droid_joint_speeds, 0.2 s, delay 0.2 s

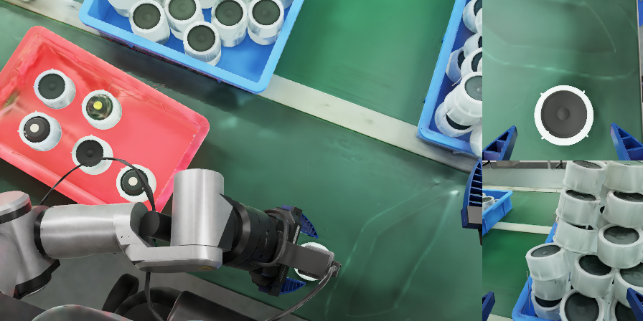R joints 11 -16 -24 -120 112 -48 48, 431 -311 237, 92 28 -29, 28 -96 -5, 102. L joints -21 25 -51 -120 -143 -72 -69, 214 -86 95, 5 -60 -80, -100 -8 0, 74. Camera 183 12 1047, 15 6 -99, 36 -93 0

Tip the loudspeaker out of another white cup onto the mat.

[0.00, 0.00, 0.00, 0.00, 0.00, 0.00, 0.00, 0.00, -0.01, 0.02, 0.00, 0.01, 0.02, 0.02, 0.01, 0.28]
